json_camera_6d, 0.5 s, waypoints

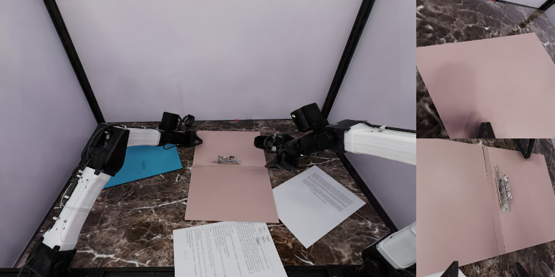R 204 67 710, -51 34 79, 20 -85 49, 52. L -38 14 989, 76 13 64, 65 -13 -75, 0. Camera 657, -2 -77 -64
{"right": {"position": [0.204, 0.067, 0.710], "rotation": [-0.837, -0.408, -0.364, 0.199, -0.848, 0.491], "gripper": 0.052}, "left": {"position": [-0.038, 0.014, 0.989], "rotation": [0.015, -0.984, 0.178, 0.649, -0.126, -0.751], "gripper": 0.000}}

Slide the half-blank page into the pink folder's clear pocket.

{"right": {"position": [0.235, 0.141, 0.667], "rotation": [-0.786, -0.608, 0.109, 0.534, -0.581, 0.614], "gripper": 0.044}, "left": {"position": [-0.045, 0.043, 0.996], "rotation": [0.041, -0.964, 0.262, 0.681, -0.164, -0.714], "gripper": 0.000}}
